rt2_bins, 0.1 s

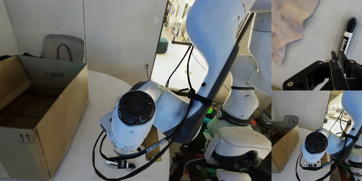R 484 234 80, 8 -33 -94, -19 92 -34, 11. Camera 458 538 551, 3 -85 -52, -98 -12 14

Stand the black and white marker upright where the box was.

0 128 128 126 139 124 123 104
